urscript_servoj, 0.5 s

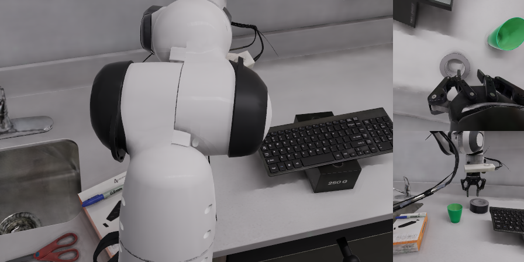R joints -25 22 4 -100 -2 124 -34, 616 -239 102, 2 -1 -100, -24 97 -1, 50. Camera -194 11 874, 66 -19 -72, -27 -96 1
servoj([-0.4362, 0.3881, 0.0725, -1.7381, -0.0264, 2.1634, -0.5969])
rq_move(99)

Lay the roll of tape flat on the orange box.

servoj([-0.4311, 0.4185, 0.0720, -1.7189, -0.0307, 2.1546, -0.6082])
rq_move(100)
